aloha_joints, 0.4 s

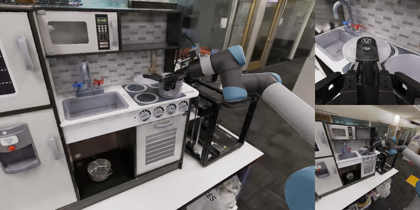R joints -204 -85 73 -128 -44 -31, 690 28 639, 78 44 -45, 48 -87 -1, 28. Camera 143 555 920, 66 -57 -48, -63 -77 4
[-3.568, -1.484, 1.276, -2.233, -0.768, -0.538, 0.33]

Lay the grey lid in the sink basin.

[-3.173, -1.388, 1.190, -2.358, -1.277, -0.176, 0.00]
